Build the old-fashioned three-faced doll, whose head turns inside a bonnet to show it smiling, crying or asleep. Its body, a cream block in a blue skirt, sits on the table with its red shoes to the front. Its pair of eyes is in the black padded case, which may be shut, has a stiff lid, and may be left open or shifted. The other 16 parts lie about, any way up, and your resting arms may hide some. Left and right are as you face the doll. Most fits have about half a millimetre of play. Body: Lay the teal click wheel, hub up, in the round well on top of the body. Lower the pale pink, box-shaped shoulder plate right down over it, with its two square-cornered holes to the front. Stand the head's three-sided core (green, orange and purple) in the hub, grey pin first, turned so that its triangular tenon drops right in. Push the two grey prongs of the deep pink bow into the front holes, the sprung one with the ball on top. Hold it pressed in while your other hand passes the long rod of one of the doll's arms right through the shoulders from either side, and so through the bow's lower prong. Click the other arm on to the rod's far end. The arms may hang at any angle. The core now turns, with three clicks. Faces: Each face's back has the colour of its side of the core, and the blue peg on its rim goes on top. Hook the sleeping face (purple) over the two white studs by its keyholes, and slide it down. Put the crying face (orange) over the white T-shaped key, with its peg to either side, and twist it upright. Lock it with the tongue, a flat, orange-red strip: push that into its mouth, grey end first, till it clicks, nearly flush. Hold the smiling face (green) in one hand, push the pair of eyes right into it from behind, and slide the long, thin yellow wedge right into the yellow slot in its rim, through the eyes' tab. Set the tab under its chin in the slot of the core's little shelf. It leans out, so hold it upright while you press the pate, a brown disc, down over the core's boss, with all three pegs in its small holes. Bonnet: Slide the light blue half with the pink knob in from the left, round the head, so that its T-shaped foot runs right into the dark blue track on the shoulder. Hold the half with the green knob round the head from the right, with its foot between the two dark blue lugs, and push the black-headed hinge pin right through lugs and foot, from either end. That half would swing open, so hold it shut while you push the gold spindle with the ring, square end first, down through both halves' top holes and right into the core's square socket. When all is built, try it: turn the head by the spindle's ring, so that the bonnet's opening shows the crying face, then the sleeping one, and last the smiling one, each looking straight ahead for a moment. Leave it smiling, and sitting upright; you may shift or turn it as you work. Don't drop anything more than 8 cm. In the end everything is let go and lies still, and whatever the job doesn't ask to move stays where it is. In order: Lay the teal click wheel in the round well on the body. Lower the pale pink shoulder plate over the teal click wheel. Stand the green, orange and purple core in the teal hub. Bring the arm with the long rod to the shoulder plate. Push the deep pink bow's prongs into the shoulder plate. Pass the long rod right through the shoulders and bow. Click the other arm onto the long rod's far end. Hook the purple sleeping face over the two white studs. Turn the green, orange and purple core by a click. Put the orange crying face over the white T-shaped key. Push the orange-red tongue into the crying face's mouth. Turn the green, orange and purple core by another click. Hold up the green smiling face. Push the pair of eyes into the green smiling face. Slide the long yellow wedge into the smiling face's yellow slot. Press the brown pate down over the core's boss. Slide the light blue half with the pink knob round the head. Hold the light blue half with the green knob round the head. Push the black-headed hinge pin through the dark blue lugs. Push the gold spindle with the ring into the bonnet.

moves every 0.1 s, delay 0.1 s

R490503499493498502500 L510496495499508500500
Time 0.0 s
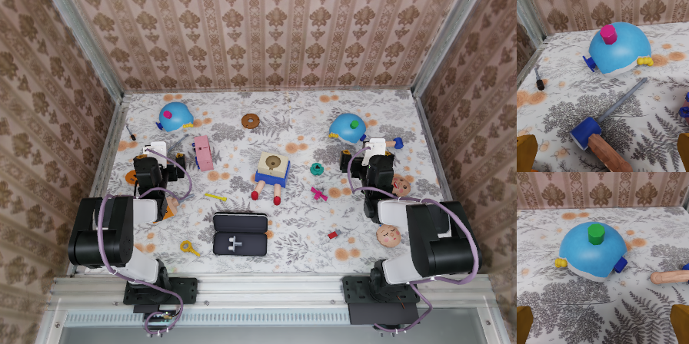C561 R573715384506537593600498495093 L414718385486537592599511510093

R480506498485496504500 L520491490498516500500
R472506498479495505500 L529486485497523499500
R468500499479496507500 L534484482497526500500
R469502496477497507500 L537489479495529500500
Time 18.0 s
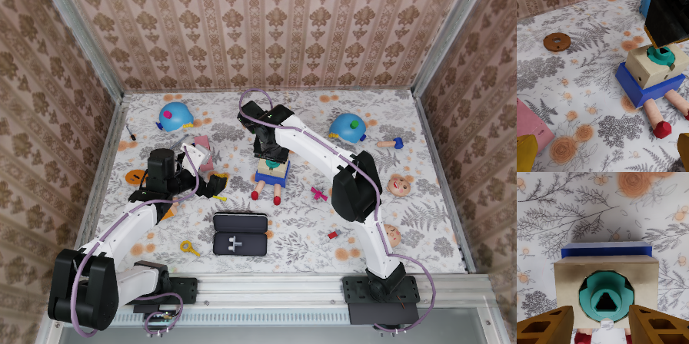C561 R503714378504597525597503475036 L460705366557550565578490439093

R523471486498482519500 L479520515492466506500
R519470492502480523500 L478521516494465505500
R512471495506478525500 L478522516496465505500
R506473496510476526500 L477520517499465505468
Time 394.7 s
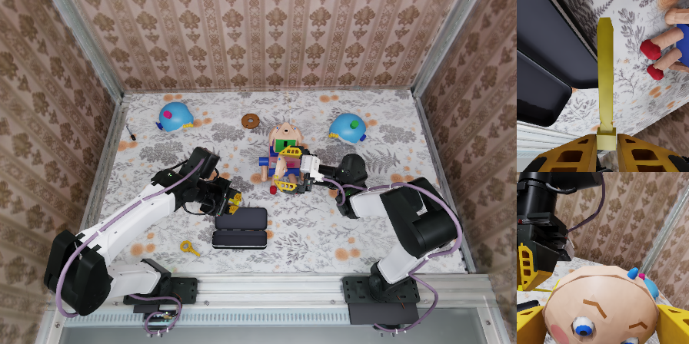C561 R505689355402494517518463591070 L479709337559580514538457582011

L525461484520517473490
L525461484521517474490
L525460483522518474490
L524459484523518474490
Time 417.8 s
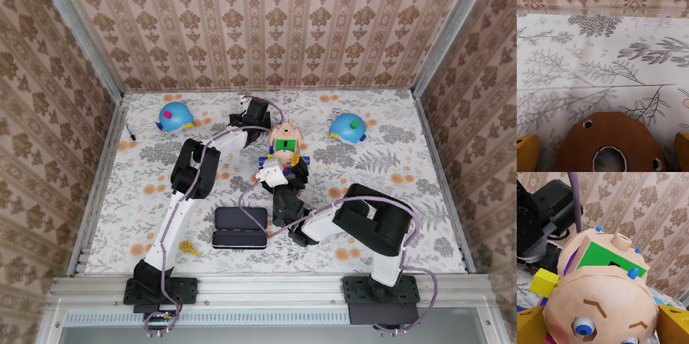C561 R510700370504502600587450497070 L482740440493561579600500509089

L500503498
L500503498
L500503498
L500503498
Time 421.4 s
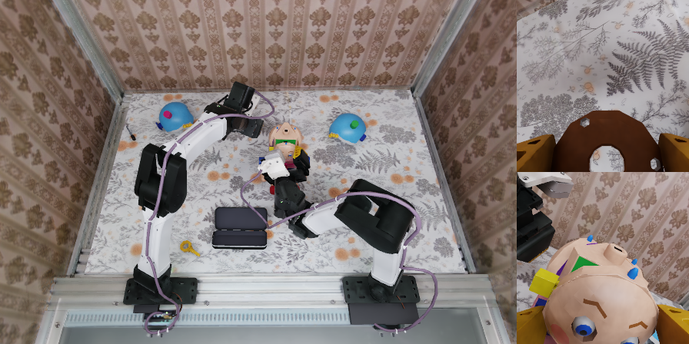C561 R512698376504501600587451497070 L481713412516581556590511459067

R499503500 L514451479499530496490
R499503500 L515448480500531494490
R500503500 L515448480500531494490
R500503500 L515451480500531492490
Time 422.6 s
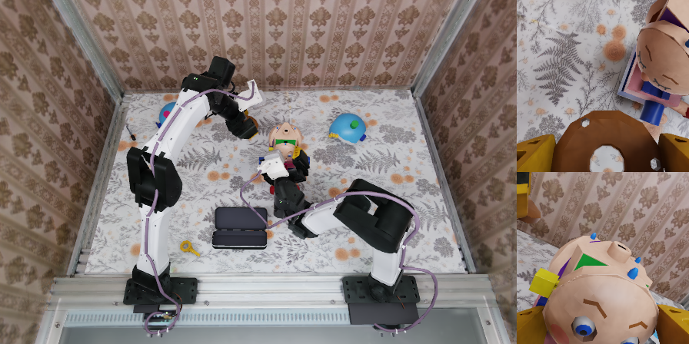C561 R511699376504502600587450497070 L487696397553583518534499406067

L515476479502525483490
L514476482502522483490
L512480485502516486490
L511481487502514486490
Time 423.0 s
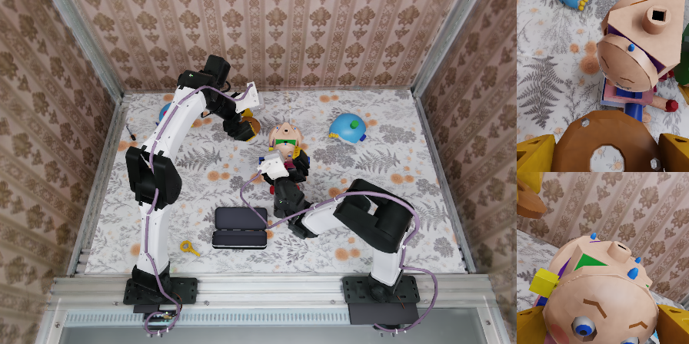C561 R511699376504502600587450497070 L489693393563577507515497401067

L511481487502513486490
L510480487501513486490
L510480487501513485490
L509481488501511486490
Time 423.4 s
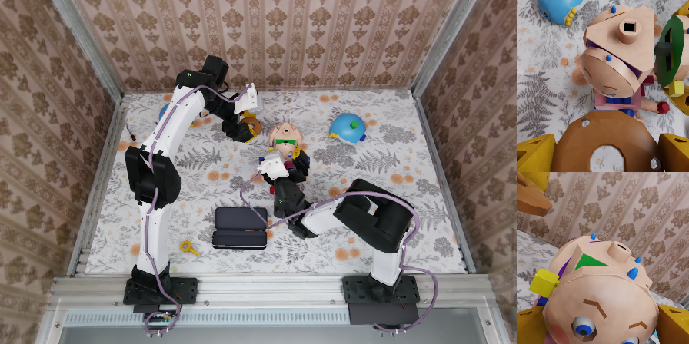C561 R511699376504502600587450497070 L490691391569573502504498400067

L509482490501509488490
L508484492501506490490
L507485493500505491490
L506486494500504492490
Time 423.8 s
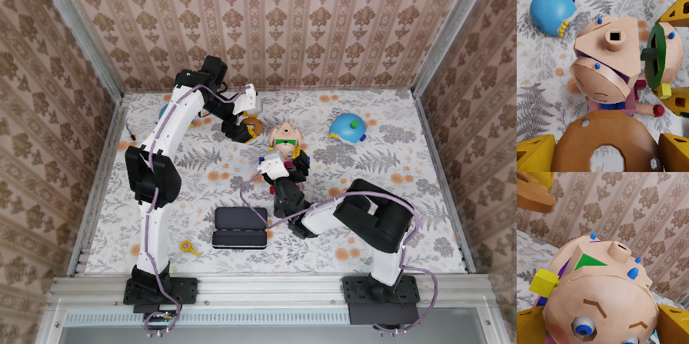C561 R511699376504502600587450497070 L491690390572570499499499400067

L506486494500503492490
L506486495499503492490
L505487496499502493490
L504489497500502494490
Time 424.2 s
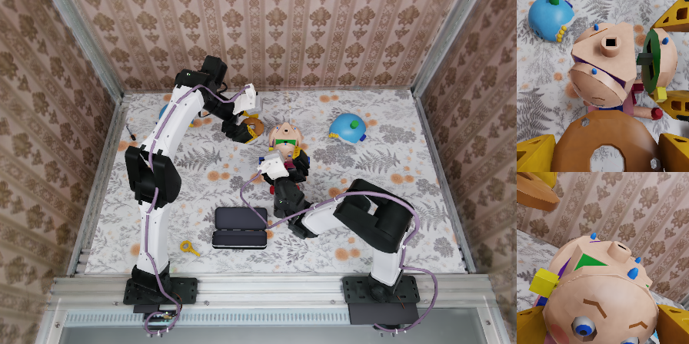C561 R511699376504502600587450497070 L492689389574568497497499400067

L503491498501501496490
L502493499
L501495499
L500496500
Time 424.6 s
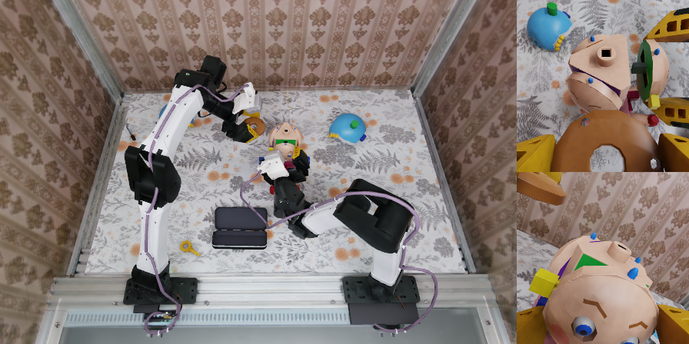C561 R511699376504502600587450497070 L493687388576565495496498400067

L500496500
L499497499
L499497499
L499497499
L499497500
L500498500
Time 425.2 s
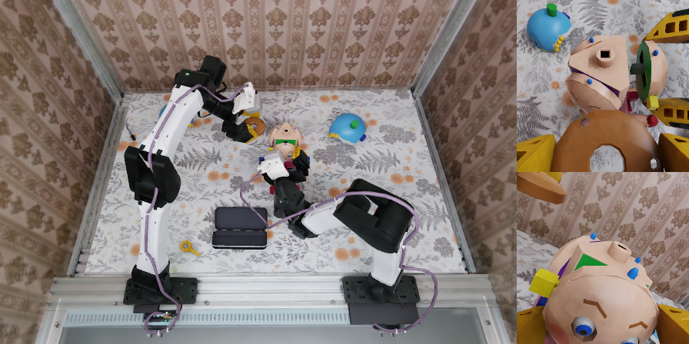C561 R511699376504502600587450497070 L493687388576564495496498400067

hold
hold
hold
hold
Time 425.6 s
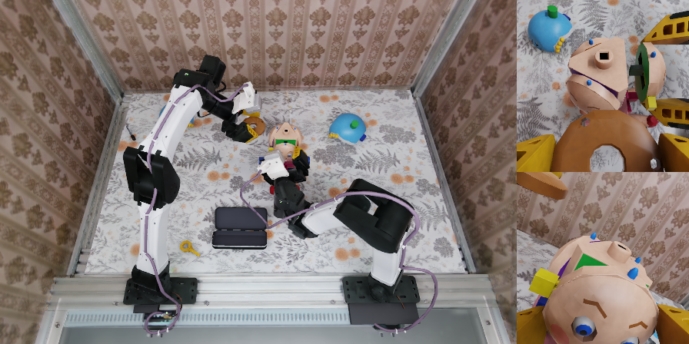C561 R511699376504502600587450497070 L493686388577564496496499400067

hold
hold
hold
R500501501501501500490
R501501502
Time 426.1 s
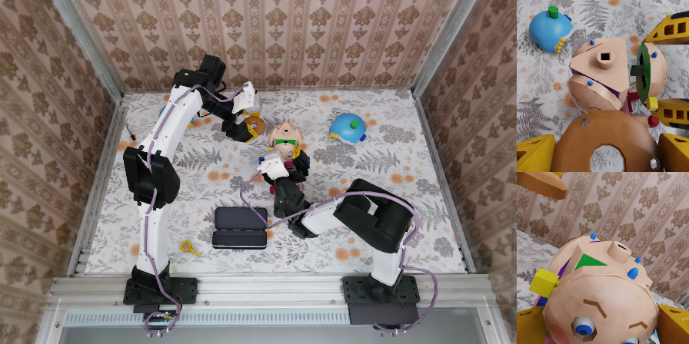C561 R511699376504502600587450497070 L493686388577564496496499400067

R501500503
R502496504
R502494506
R502494508
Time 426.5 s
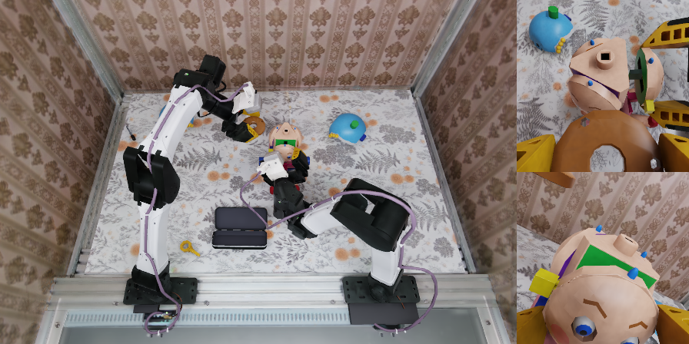C561 R511701376504503600586449498070 L493686388577564496496499400067

R502494509
R501494509
R500495509
R499495509
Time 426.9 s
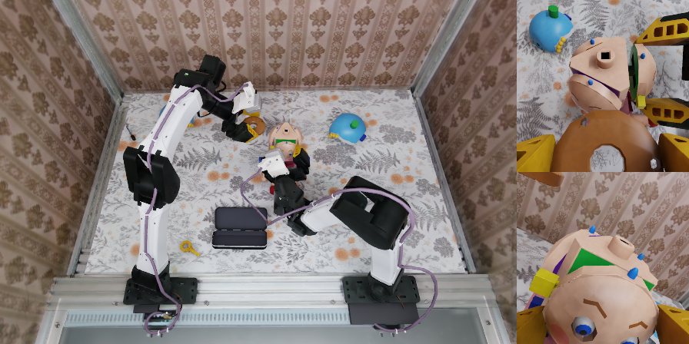C561 R512701378506502600586450496070 L493686388576564496496499400067

R498496507
R499496506
R499496506
R499496506
R499496506
R499496506
R499496506
R499496506
R499496506
R499496506
R499496505
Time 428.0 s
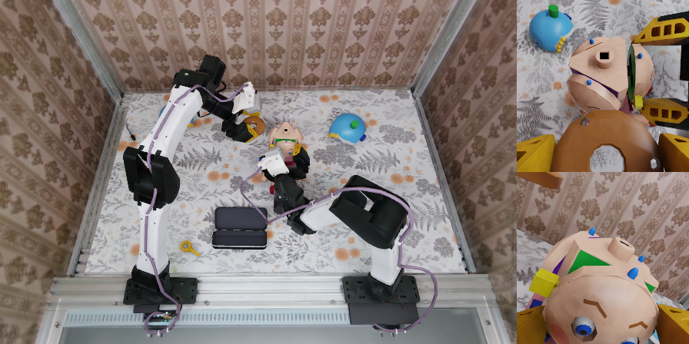C561 R512701379506502600586450496070 L493686388576564496496499400067

R499496505
R499496505
R498496501500500501490
R497495497
R496496496
R497494497
R497493497
R498493498
R499493498
R500493500
R500493502
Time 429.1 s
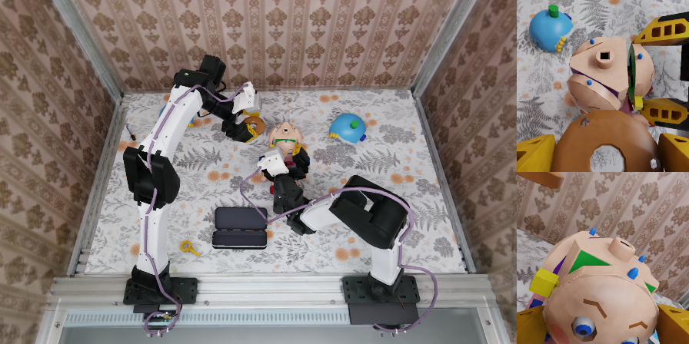C561 R512701379506502600586449496070 L493686388576564496496499400067

R500493503
R499493504
R500493504
R500494505
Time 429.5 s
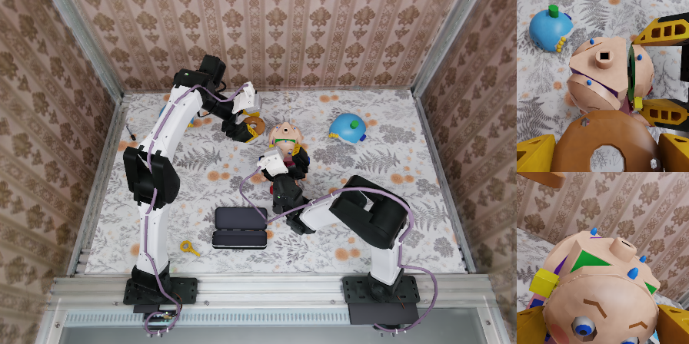C561 R512701379506503600586449496070 L493686388576564496496499400067

R500494506
R500495507
R500494507
R500494507
R500494507
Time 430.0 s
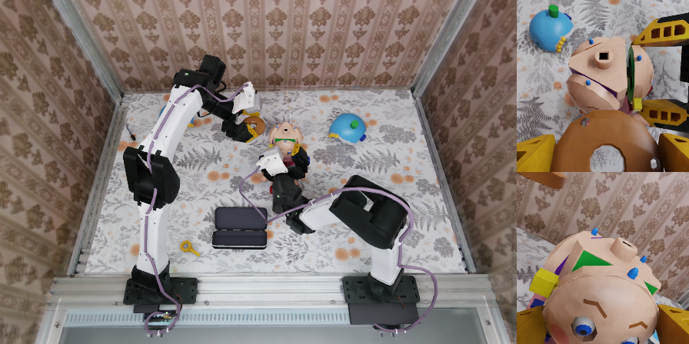C561 R512701379506503600586448496070 L493686388576564496496499400067

R501494506
R501494506
R501494506
R501495506
R501494506
R501494506
R501494506
R501495506
R501494506
R501494506
R501494506
R501494506
R500494503
R499494501
R499494500
R499494498500500502490
R498494495
R499494496
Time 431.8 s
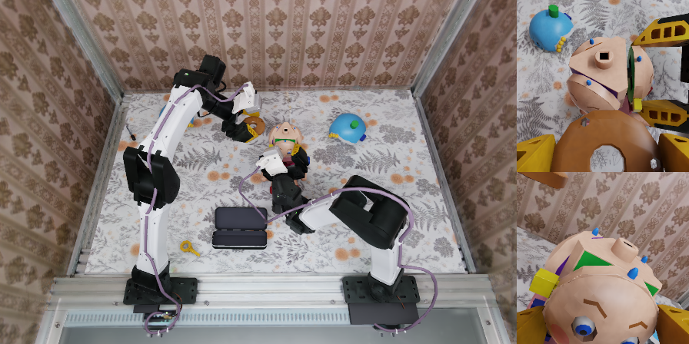C561 R512701379507503600585448496070 L493686388576564496496499400067

R499494497
R501493498
R500493497
R500493497
R500493498
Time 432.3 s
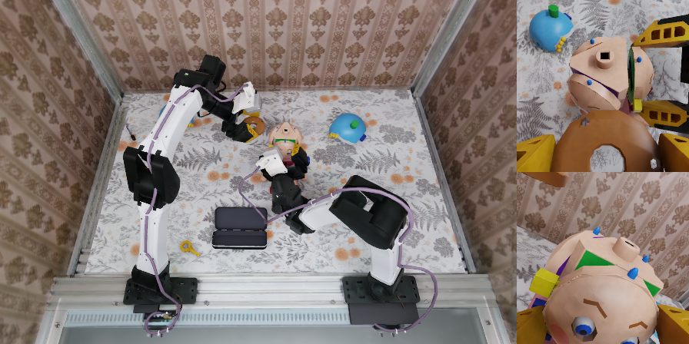C561 R511701379507504600586449496070 L493686388576564496496499400067

R500493498
R500492498
R500493498
R500495498
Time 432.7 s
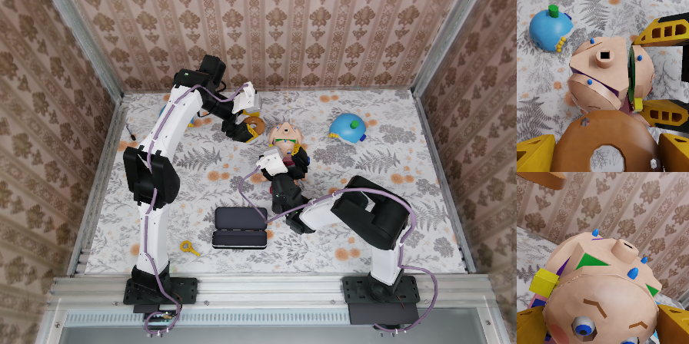C561 R512701379507504600586449496070 L493686388576564496496499400067

hold
hold
hold
hold
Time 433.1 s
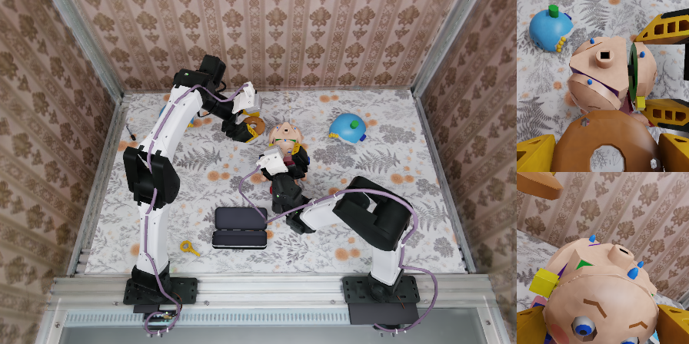C561 R511699379506503600586450496070 L493686388576564496496499400067

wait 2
R502500502
R503498505501500501490
R503499507
R503500509
R501500508
R502500508
R501500507
R501500506
R500500506
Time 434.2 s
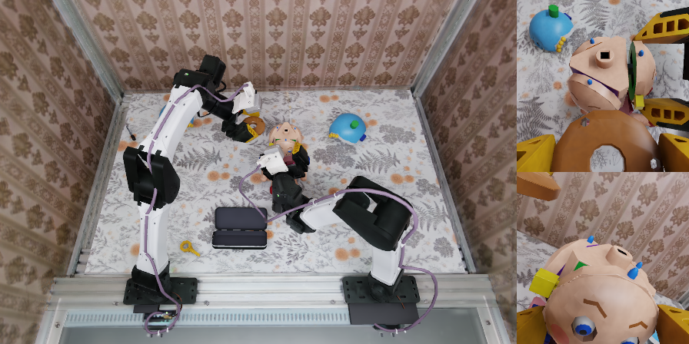C561 R512699379507503600587450496070 L493686388576564496496499400067

R500500506
R500501505
R500501504
R500501503
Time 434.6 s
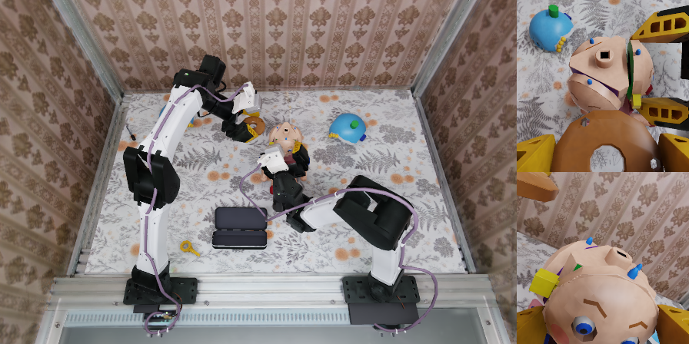C561 R512699380506503600587450496070 L493686388576564496496499400067

R499501502
hold
hold
hold
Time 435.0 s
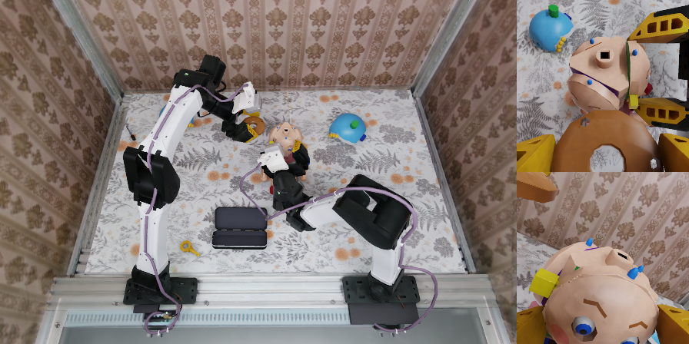C561 R512699381506503600587451496070 L493686388576564496496499400067

hold
hold
hold
R500502500
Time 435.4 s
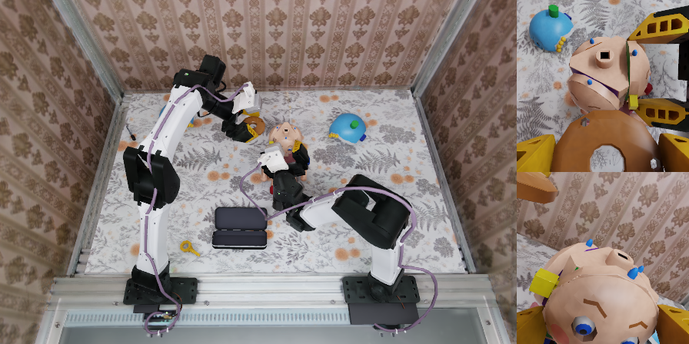C561 R512699381506502600587451496070 L493686388576564496496499400067

R500503500
R501504500
R501504500500499498490
R501505500
R501506500
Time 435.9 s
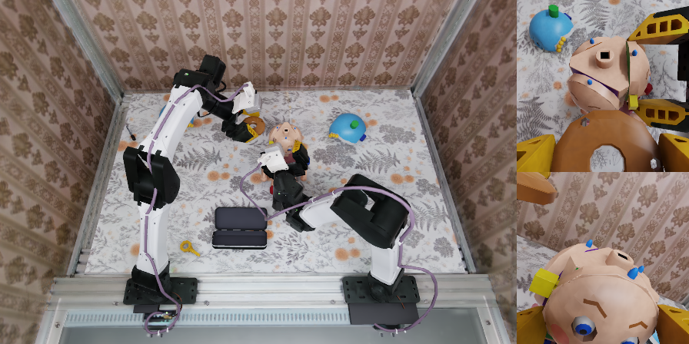C561 R512699381506501600588452495070 L493686388576564496496499400067

R501507499
R501508499
R501509499
R501510499498500498490
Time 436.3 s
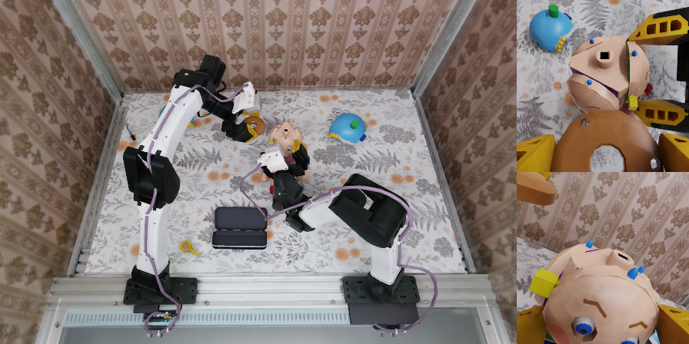C561 R511699381506501600588452495070 L493686388576564496496499400067

R501511499498500498490
R501513499498499497490
R501513499498499497490
R501513499497499497490
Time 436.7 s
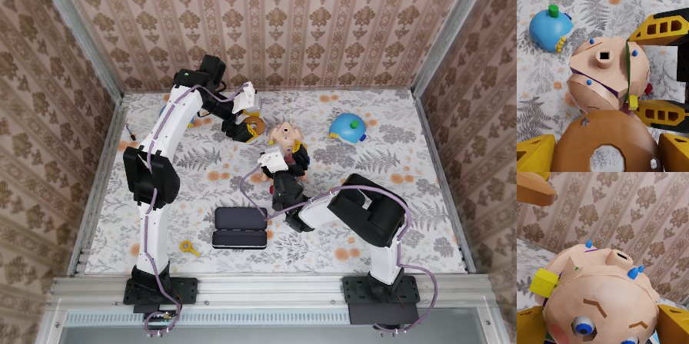C561 R511699381506500600588453494070 L493686388576564496496499400067

R501512499497499496490
R501513499497499496490
R501513499497499496490
R501513499497499496490
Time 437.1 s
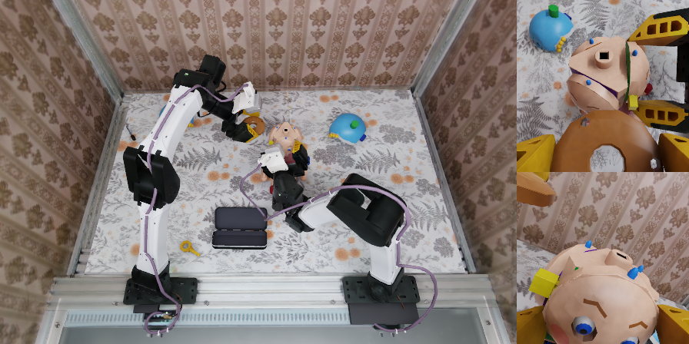C561 R511699381506499600588454494070 L493686388576564496496499400067

R501513499497499496490
R501513499496499496490
R501513499496499496490
R501513499496499496490
R501512499496499496490
R501512499497499496490
R501512499497499496490
R500509498496500496490
R500505497496500496490
R500506497496500496490
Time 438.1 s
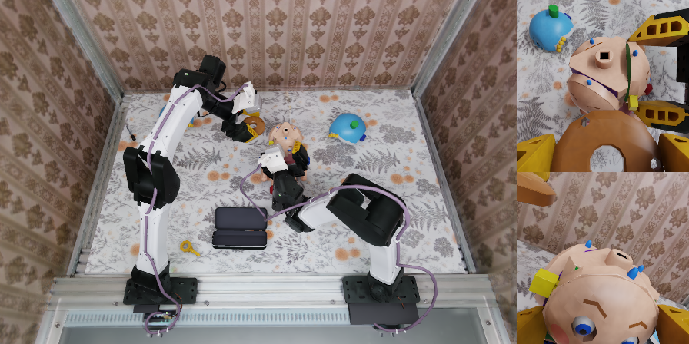C561 R511699381506499600588454494070 L493686388576564496496499400067

R500506498496500496490
R500504498497500497490
R500503498498500498490
R500503498498500498490
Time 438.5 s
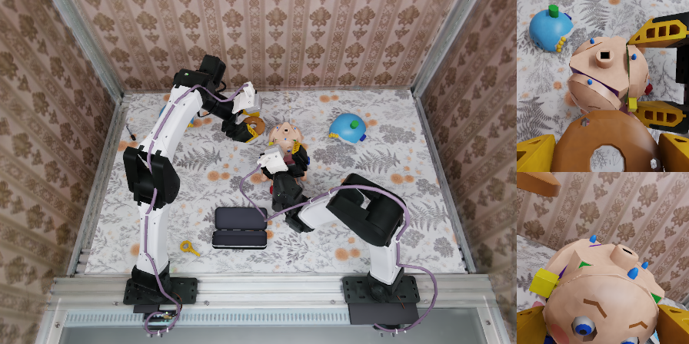C561 R511700381506501600588452495070 L493686388576564496496499400067

R500503498498500498490
R500503498498500498490
R500503498498500498490
R501503498498501498490
R501503499498501498490
R502502499498501498490
R502502500498501497490
R501502500498500498490
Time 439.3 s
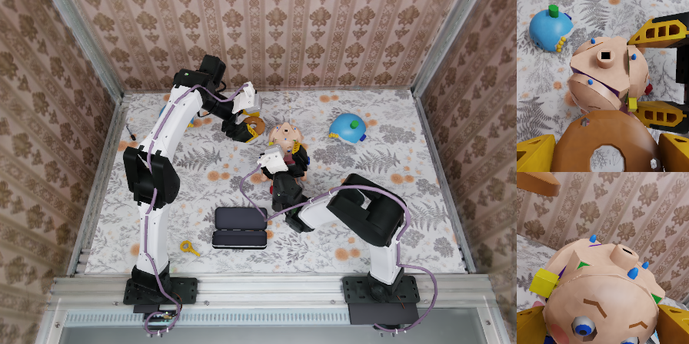C561 R511700381506501600588452495070 L493686388576564496496499400067

R501502500
hold
hold
R500501499 L513499499499501499490
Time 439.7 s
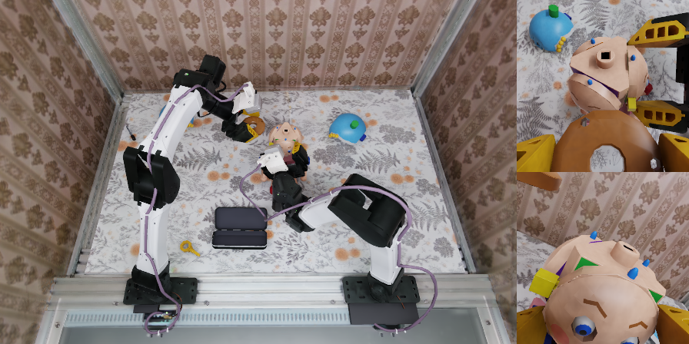C561 R512701381507502600587451496070 L493686388576564496496499400067

R500502499 L526499498
R500503499 L536499498499502498490
R500504499 L544500500500502497490
R500504499 L532503505
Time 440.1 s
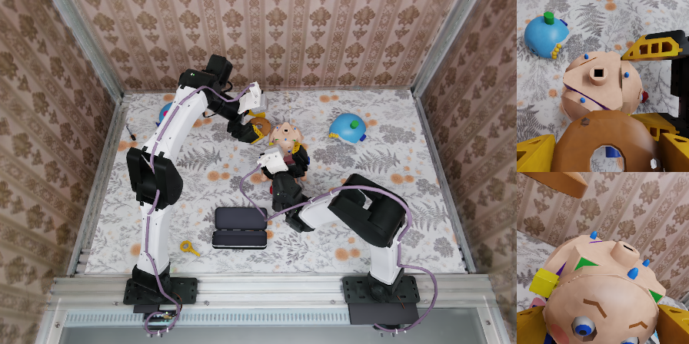C561 R512701381506503600587451496070 L499685386577564494494498400067

R500505499 L527505508500500498490
R500505499 L525503510
R500506499 L526502509501500497490
R500506499 L522503505
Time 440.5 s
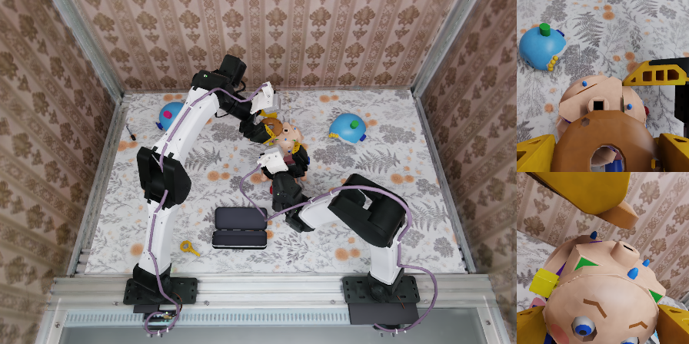C561 R512701381506503600587451496070 L506685386578562493493497400067

R500506499 L519503505
R500506499 L517502507
R500506499 L518502507
R500505499 L516504506
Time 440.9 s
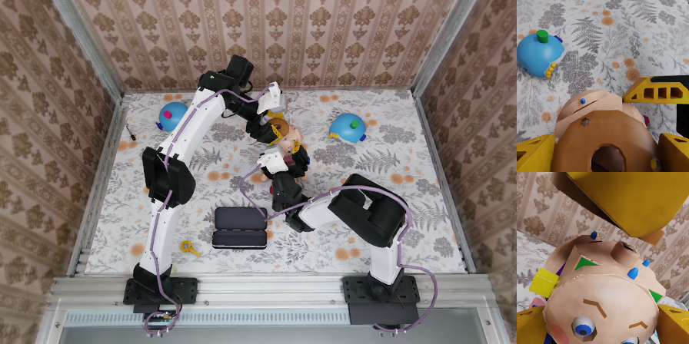C561 R512701381506503600587451496070 L510685386578562492493496400067

R500505499 L515504506
R500505499 L515504507
R500505499 L516504508503500499490
R500505499 L517504507503500500490
